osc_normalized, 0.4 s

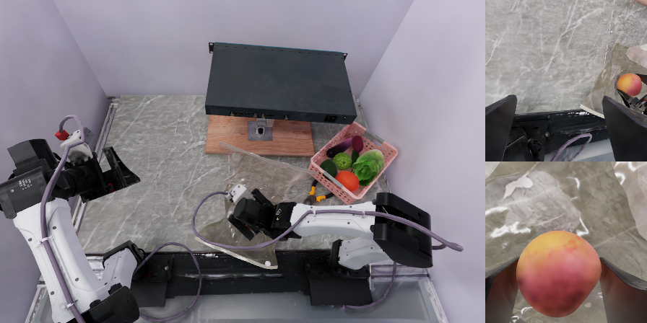R 152 -48 42, 51 31 -80, 71 -68 19, 77. L 175 304 260, 64 -27 -72, 11 -90 43, 88. Camera -122 9 855, 52 -3 -86, -2 -100 2

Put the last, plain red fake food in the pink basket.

[0.000, 0.000, 0.000, 0.005, 0.007, -0.004, 0.20, 0.000, 0.000, 0.000, 0.000, 0.000, 0.000, -1.00]
